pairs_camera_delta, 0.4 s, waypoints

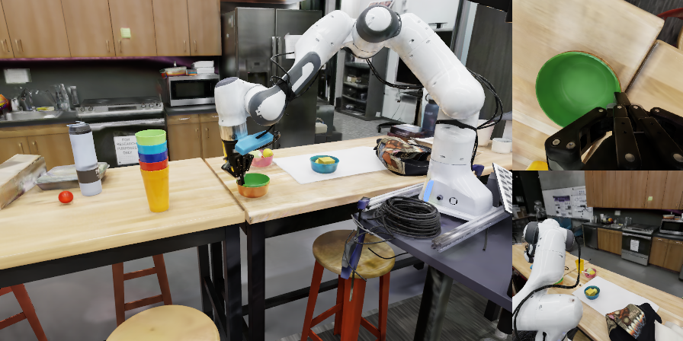R -51 38 1166, 11 89 44, -70 38 -61, 3. Camera 510, -1 -94 -35

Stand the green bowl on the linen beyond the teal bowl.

position x=+3 y=-2 z=+0 rotation rx=-0.2 ry=+0.1 rz=+0.0 grip=-3
